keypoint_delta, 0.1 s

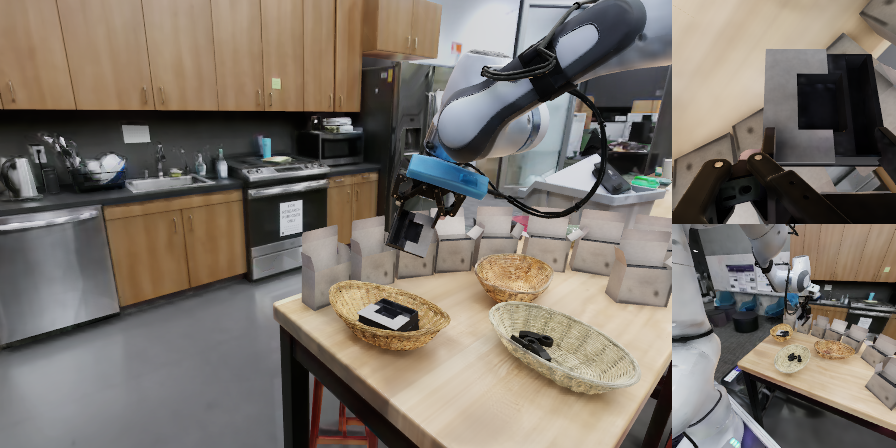R 175 232 756, -19 91 36, -95 -27 19, 72. Camera 423, 0 31 95, 100 -1 0

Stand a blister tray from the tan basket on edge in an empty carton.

R514492518503464569515488527
